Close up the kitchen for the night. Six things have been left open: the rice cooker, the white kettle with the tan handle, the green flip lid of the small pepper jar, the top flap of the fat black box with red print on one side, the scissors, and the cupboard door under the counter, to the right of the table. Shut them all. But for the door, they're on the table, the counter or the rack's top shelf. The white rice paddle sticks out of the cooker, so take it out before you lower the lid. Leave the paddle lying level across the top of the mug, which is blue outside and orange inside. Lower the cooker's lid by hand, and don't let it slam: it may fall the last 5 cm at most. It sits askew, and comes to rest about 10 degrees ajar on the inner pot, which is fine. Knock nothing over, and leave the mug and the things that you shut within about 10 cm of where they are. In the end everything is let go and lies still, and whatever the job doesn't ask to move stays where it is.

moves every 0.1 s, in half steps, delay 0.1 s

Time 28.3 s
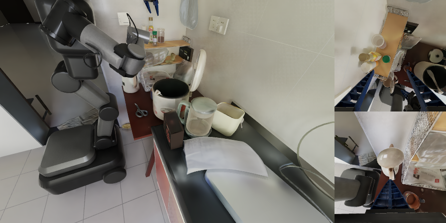C541 R435597500464574557585501553000e463556396 L475528555523593529565508424089e396465532

R503482514
hold
hold
hold
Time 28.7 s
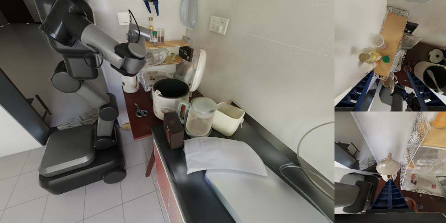C541 R436592503463571560585500553000e463556398 L475528555523593529565508424089e396465532

R483510521
R464522544
R468518533
R471514532
R471518542
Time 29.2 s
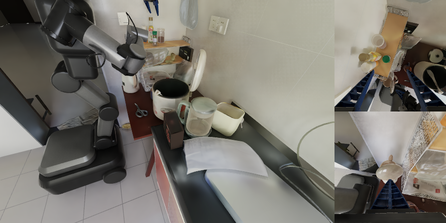C541 R431595509463571560585500553000e462558404 L475528555523593529565508424089e396465532

R458516548
R461514545
R462512543
R464514544
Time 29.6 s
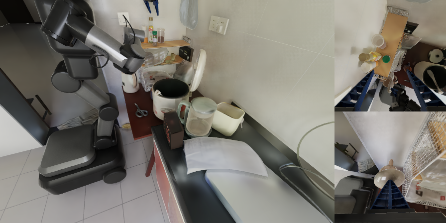C541 R424598518463571560585500553000e459561413 L475528555523593529565508424089e396465532

R465522542
R465528540
R473540530
R478546524
